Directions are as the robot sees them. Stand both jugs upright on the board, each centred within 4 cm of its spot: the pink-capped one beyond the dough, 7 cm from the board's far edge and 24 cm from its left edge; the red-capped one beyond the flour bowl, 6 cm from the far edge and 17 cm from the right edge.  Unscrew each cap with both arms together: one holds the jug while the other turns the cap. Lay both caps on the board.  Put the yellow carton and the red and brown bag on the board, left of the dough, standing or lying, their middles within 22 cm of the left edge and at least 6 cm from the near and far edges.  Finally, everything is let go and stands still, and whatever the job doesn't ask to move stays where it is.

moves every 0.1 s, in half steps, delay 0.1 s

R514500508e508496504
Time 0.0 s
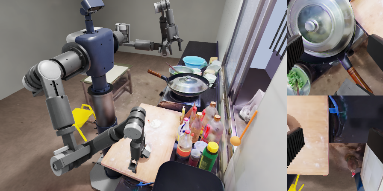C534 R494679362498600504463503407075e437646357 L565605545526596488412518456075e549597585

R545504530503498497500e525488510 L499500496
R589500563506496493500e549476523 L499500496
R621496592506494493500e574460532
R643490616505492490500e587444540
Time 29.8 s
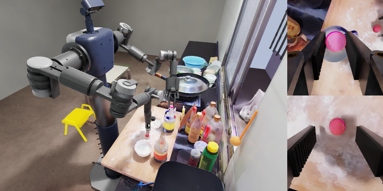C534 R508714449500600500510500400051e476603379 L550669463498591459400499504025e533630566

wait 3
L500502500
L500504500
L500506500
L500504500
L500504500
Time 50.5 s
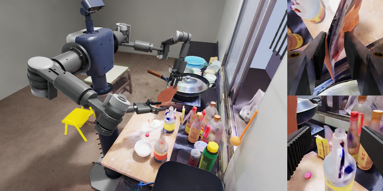C534 R536663460592517535535501406061e466608360 L546657498476596483448502585023e546605583

L341590527491560505490e453622505
L377560524491544505490e457594505
L423532516493526505490e472556504
L470514505498510501490e487522500
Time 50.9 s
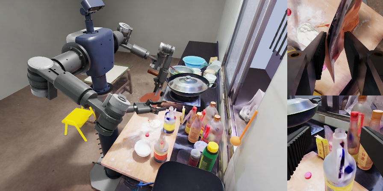C534 R536663460592517535535501406061e466608360 L522670503468594487478506597023e539625584

L494504502
hold
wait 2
L500506500
L500510500
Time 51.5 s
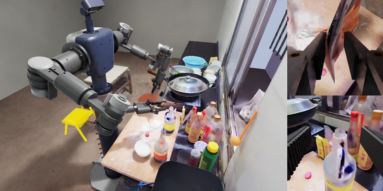C534 R536663460592517535535501406061e466608360 L520671503468594488480506598022e537627584

L500510500
L500510500
L500506500501500502514
L500502500501500502508
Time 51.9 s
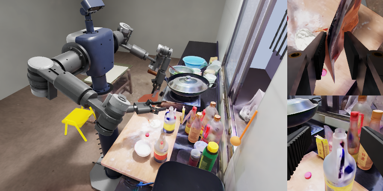C534 R536663460592517535535501406061e466608360 L520673503468594488481506598023e537628584

L500500500500500500506
hold
hold
hold
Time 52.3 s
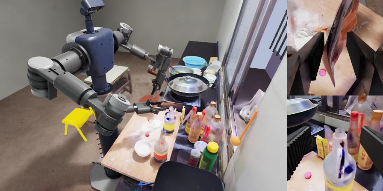C534 R536663460592517535535501406061e466608360 L520673503468594488480506598029e537628584

L500496500500500500510
L500492500500500500510
L500476500500500500520
L500462500500500500514
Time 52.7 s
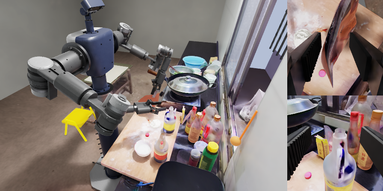C534 R536663460592517535535501406061e466608360 L520671503467594488480505598042e538627584

L518436502497500499507e513474484
L532416505e520460484
L556426496
L578440492
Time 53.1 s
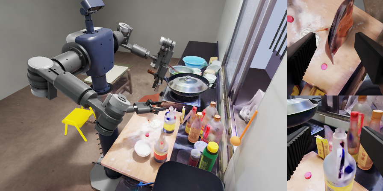C534 R536663460592517535535501406061e466608360 L524659504467594488481506598049e541621582

L549466495
L514490497
hold
hold
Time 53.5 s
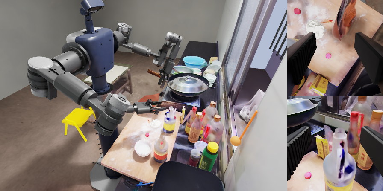C534 R536663460592517535535501406061e466608360 L533652503468594487480507598049e543615580

L509510490502492499500e500500494
L539536468510470498500e498500484
L577572448518444496500e496500472
L611602444521428488500e494502466
L637618460523422481500e492502460
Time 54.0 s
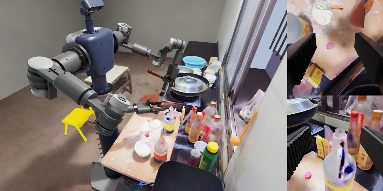C534 R536663460592517535535501406061e466608360 L546663495476596486451500587049e543615576

L645620483523424476500e489502459
L642606503522432473500e490502461
L617578517516450475500e492502467
L569544515509472484500e495502481
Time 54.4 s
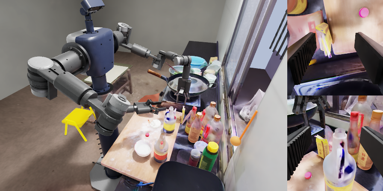C534 R536663460592517535535501406061e466608360 L580688493503600496411505545049e541615568

L524516506504490494500e497500491
L504504500
hold
hold
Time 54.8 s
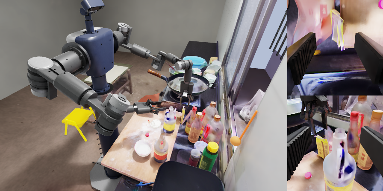C534 R536663460592517535535501406061e466608360 L583690494506600498409506541049e540616566

hold
L499508496
L495518493
L493524492
L495524491500498500500
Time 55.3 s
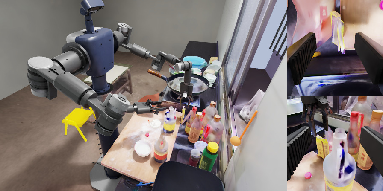C534 R536663460592517535535501406061e466608360 L582692493506600498409506541049e540616566

L496524495
L497526497
L499526498501500502491
L500526500501500502491
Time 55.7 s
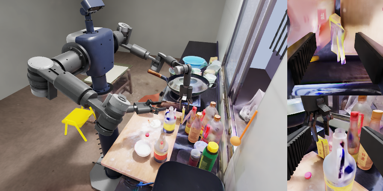C534 R536663460592517535535501406061e466608360 L582697492506600498409506540048e539619564

L500524500500500500491
L500520500
L500510500500500500460
L498504501500500500461
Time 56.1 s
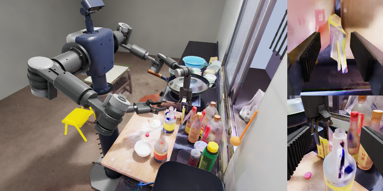C534 R536663460592517535535501406061e466608360 L582702491506600498409506540031e538620564

L498502501500500500476
L500500500500500500485
L500500500500500500484
L500502500500500500484
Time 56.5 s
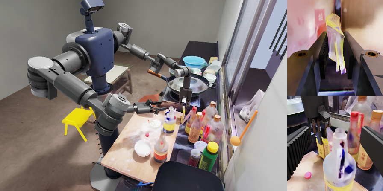C534 R536663460592517535535501406061e466608360 L582702492506600498409506540016e538620564

hold
L500484500
L502468499
L504440499
L504420499
L505448496
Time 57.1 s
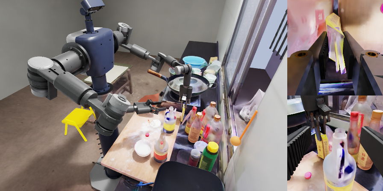C534 R536663460592517535535501406061e466608360 L581692492505600499409505541016e539617564

L504484499
hold
hold
hold
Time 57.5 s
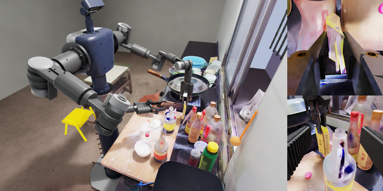C534 R536663460592517535535501406061e466608360 L582689491506600498409507541016e540616565

L491504503e499506503
L464512518501500504490e496524518
L436520534503502508490e490542538
L420522544502502506490e486554550
L421520551501500504490e482556556
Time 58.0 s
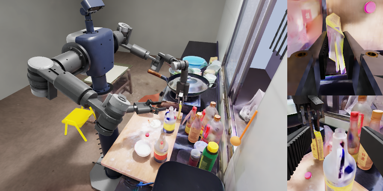C534 R536663460592517535535501406061e466608360 L573691496503600499409503541016e539620569

L433514548e482548549
L459508532e488530532
L484506514e496510512
L497502503
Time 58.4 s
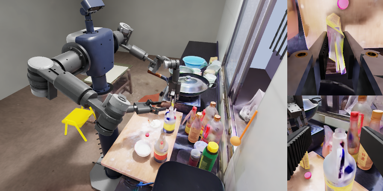C534 R536663460592517535535501406061e466608360 L561694504502600500409502541016e536629578

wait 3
L500504500
L500508500
L500508500
L500508500
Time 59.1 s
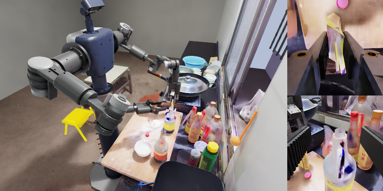C534 R536663460592517535535501406061e466608360 L561695504502600499409502541016e536629579

L500504500501500502514
L500500500501500502506
hold
hold
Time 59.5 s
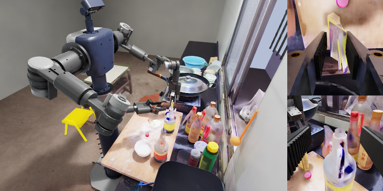C534 R536663460592517535535501406061e466608360 L561696504501600500408501540022e535630579

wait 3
L500498500
L500496500
L500496500
L500496500500500500505
L500496500500500500505
L500496500500500500507
L500496500500500500505
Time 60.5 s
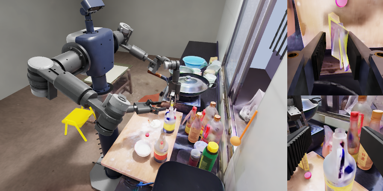C534 R536663460592517535535501406061e466608360 L561695505501600500409501541026e536629579

L500494500500498500510
L500492500500498500508
L500490500500500500514
L502488499500500500510
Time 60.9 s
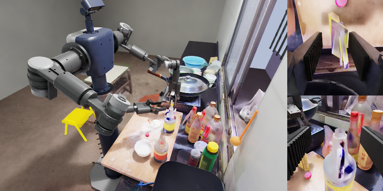C534 R536663460592517535535501406061e466608360 L561694505501600500408501540036e536629578

L502474499500500500512
L500460500499500498507
L501438497499500498505
L501422497
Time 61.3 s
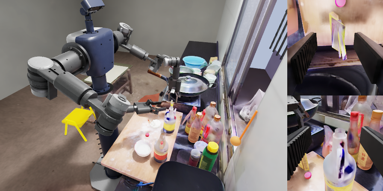C534 R536663460592517535535501406061e466608360 L560688505501600501408501540048e537626578

L505414496
L505412496
L503448497
L503484497
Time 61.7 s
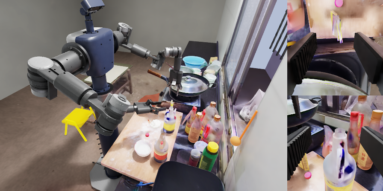C534 R536663460592517535535501406061e466608360 L561671505501600500408501540048e541619575

hold
hold
hold
hold
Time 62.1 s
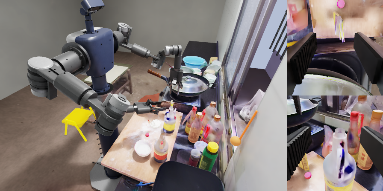C534 R536663460592517535535501406061e466608360 L561669504502600500408502540048e541618575

hold
hold
hold
hold
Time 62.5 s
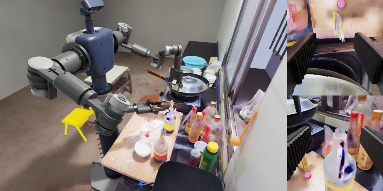C534 R536663460592517535535501406061e466608360 L561669504502600500408502540048e541618575

hold
hold
hold
hold
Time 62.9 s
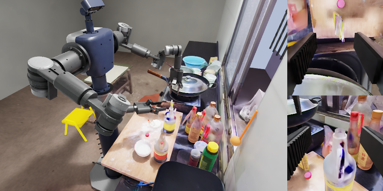C534 R536663460592517535535501406061e466608360 L561669504502600500408502540048e541618575

done
